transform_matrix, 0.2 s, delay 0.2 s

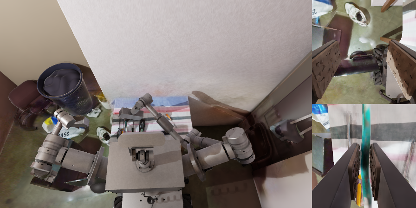R 361 163 68, 12 41 -90, 0 -91 -41, 10. L 286 443 143, 17 0 -99, -2 -100 0, 50. Camera -191 -49 1241, 50 -1 -87, -3 -100 -1
right matrix: 0.993 -0.003 0.118 0.361 -0.052 -0.911 0.409 0.163 0.106 -0.412 -0.905 0.068; gripper: 0.010
left matrix: 0.985 -0.017 0.170 0.286 -0.017 -1.000 -0.005 0.443 0.170 0.002 -0.985 0.143; gripper: 0.050

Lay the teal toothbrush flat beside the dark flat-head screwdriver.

right matrix: 0.992 0.003 0.123 0.352 -0.049 -0.909 0.415 0.198 0.113 -0.417 -0.902 0.070; gripper: 0.000
left matrix: 0.985 -0.016 0.171 0.286 -0.015 -1.000 -0.005 0.443 0.171 0.002 -0.985 0.143; gripper: 0.049
